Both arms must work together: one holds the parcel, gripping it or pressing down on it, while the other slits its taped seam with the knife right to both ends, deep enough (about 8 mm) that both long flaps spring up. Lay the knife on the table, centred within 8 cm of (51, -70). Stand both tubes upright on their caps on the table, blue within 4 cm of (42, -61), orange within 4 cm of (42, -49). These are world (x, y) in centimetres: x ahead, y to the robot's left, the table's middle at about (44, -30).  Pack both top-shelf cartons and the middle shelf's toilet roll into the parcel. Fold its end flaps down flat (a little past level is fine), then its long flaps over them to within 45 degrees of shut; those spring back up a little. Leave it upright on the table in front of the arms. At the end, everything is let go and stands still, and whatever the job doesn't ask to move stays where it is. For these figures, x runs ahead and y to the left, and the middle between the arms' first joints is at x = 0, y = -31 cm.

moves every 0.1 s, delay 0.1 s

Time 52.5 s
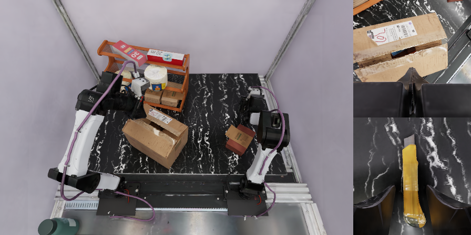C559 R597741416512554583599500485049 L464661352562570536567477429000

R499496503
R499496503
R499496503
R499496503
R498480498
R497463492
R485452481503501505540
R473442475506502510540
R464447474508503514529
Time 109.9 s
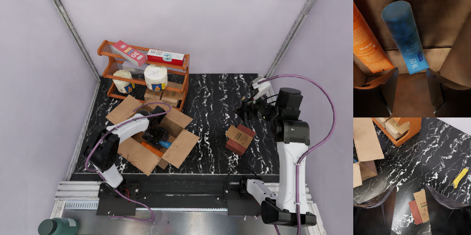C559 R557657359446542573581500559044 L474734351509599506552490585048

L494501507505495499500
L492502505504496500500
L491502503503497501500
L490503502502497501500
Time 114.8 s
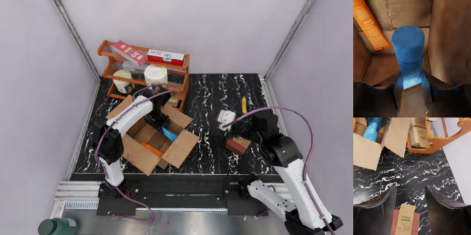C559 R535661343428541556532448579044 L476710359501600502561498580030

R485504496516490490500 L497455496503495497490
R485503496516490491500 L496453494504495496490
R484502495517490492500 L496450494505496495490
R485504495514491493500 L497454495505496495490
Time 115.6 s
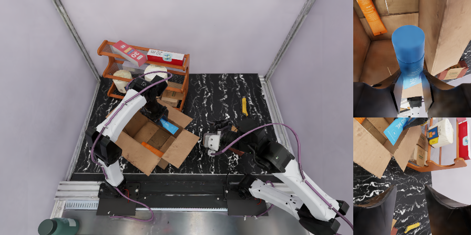C559 R523664336420539546502425566044 L476690358508599510561487578030

R473503489525487493500 L500476468503526490490
R473501490526488494500 L501481468503528491490
R472500489526489495500 L502482467505529490490
R470499488527489496500 L503480467507530489490
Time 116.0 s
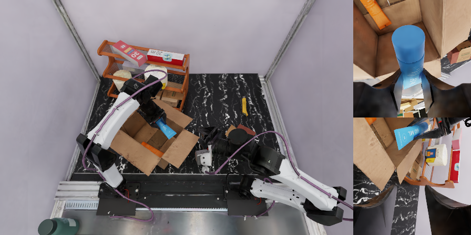C559 R514667330416537539485414549044 L476684351517598511575480563030

R469500488527490496500 L503479468508530488490
R468501489528491497500 L506479469509530488490
R466502488528493497500 L508481470510531488490
R465502487529493497500 L509482471510531488490
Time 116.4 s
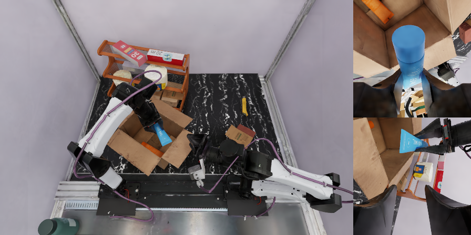C559 R504669325412533534475407525044 L475679343527596510586471542030

R464499485530495498500 L509481472511531487490
R464498485530496499500 L509481473511531487490
R465497489527498501500 L509485480509523489490
R467496493524500502500 L508489486506516491490
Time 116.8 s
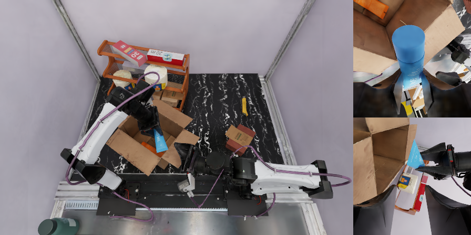C559 R492673318410530533468405498044 L475675336537593509591462516030

R478494499517502503500 L508493492504509493490
R482491503511502504500 L508495495503506494490
R485491506507502505500 L508494496503504494490
R484495508504502504500 L508493496503504494490
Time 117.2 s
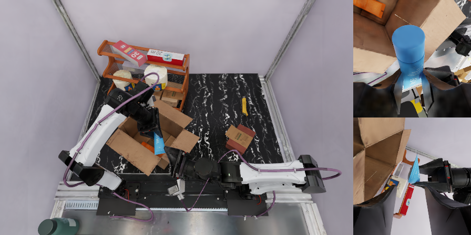C559 R484674317410526536467407483044 L476675334540592508591460508030

R488495507503502503500 L507493497502503495490
R490492506502501504500 L505495498501502496490
R492488506502501505500 L503498499
R490487506502501505500
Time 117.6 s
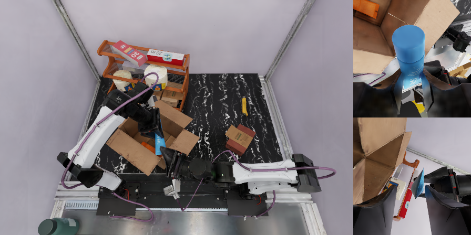C559 R480677318411526537466408482044 L477673333544589508589456504030

R489488506501501504500
R489487505501500505500
R490487505501500505500
R492487504501500505500
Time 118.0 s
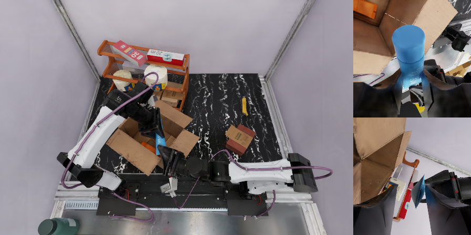C559 R477677320411526538466408482044 L478673333545589508589455504030

R493487502501500504500
R495486501501500504500
R497486501501500504500
R498487501501500504500
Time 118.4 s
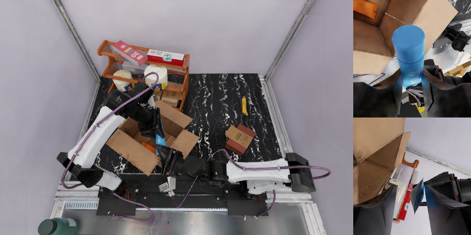C559 R476677320411525537466408482044 L478673333545589508589455504030

R498488501501500504500
R499489501501500504500
R499492501
R500496500
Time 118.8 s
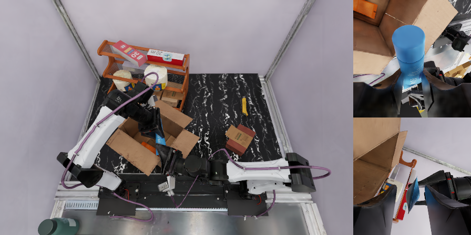C559 R475675320410523537469407481044 L478673333545589508589455504030

hold
hold
hold
hold
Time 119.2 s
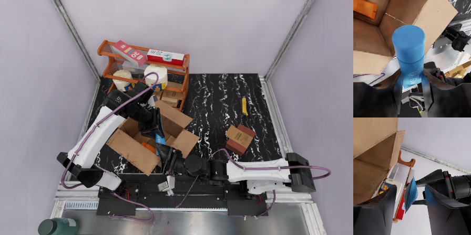C559 R475674320410521538470407481044 L478673333545589508589455504030

R500500500500500499460
R500500500500500499460
R500500500500500499469
R500498500501500500489
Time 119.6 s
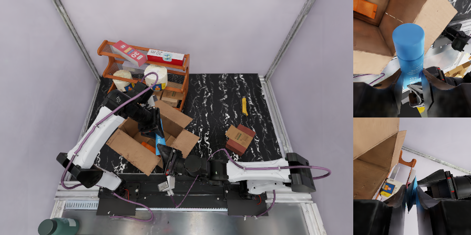C559 R475674320410522538469407482012 L478673333545589509589454504029

R500498500501500500489 L500502501
R500499500501500500489
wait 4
L500502501500500501532
L500502501500500501532
L500502501500500501530
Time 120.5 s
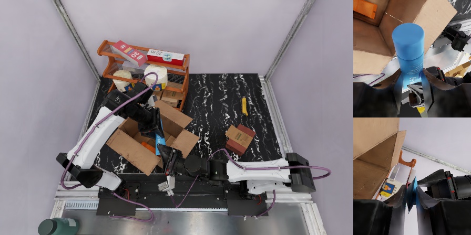C559 R475674320410522538469407480012 L478672333545589509589454504058

L499501501
L499501500
hold
hold
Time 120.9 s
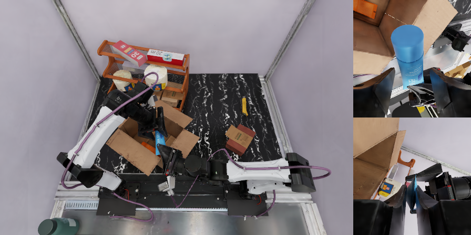C559 R475674320410522538468407479011 L478673333545589508589455504060

L497497500501500500500
L496493500502500499500
L490480499507500496500
L485468499512500494500
L483466500511496493483
L483466502510492494483
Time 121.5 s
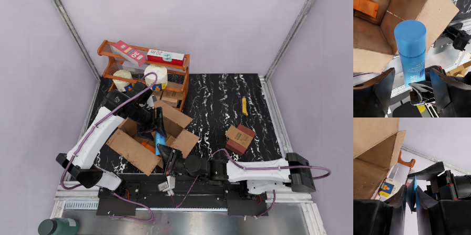C559 R475674320410522538469407480011 L476671333545589510589454503058

R510495496 L487482504503486497488
R520490491 L491496508497482501500
R532489495497502503490 L494505511493477503500
R540493501494505505490 L494510512490474504500
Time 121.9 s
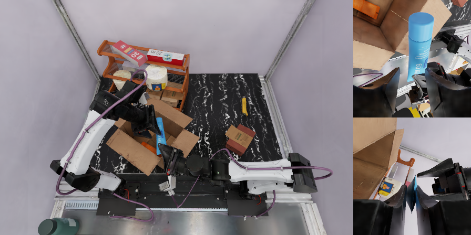C559 R478671320410520537471406481011 L473667333546587516587452511044

R541503513490508508490 L493515513489472505500
R540510523487511510490 L493519514488471506500
R527521521489509504490 L495513512492478504500
R525520525488510506490 L495512513493477504500
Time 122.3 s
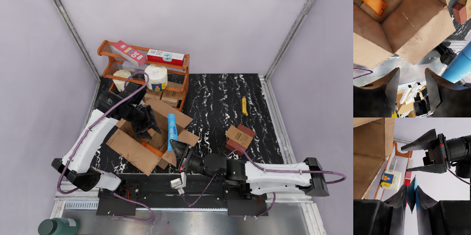C559 R489666323410512542483402491011 L472671335537591516585459534044

R526515525487510508490 L495512513493476505500
R522513520489508507490 L496510512494480504500
R526508523488509509490 L496512513494479505500
R527506523487509511490 L496514512494478505500
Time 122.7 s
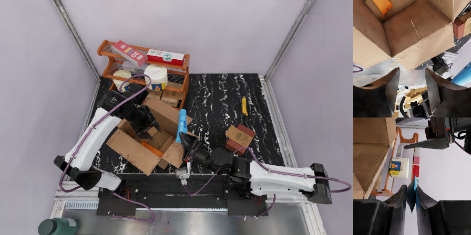C559 R497666331414509551492400503011 L472675337531594516578466552044

R521511518489507507490 L496512509495481504500
R525510522488509508490 L495513510495479505500
R525510522487509509490 L496514512495478505500
R519513518488507506490 L497512511496481505500
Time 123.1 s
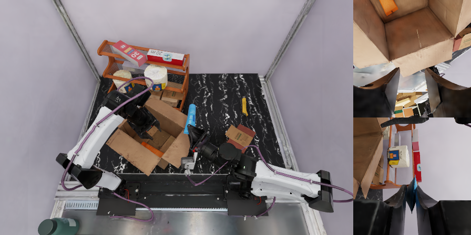C559 R505663338419503558506401512011 L470678339523596514570473567044

R524512522487509507490 L497514512496480506500
R524512522485510507490 L497514512497478506500
R519513518487507505490 L497512509498482505500
R524509521487510507490 L497514510498479506500
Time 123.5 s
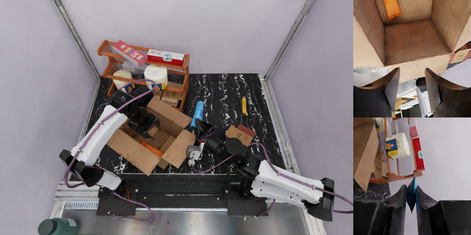C559 R513662346425500567519404521011 L470683341516598513558481579044

R525503522486510509490 L497515513498478507500
R520501517489508507490 L497513512499481506500
R524499520488510509490 L497515513499479507500
R524502521487510510490 L496516513499477508500
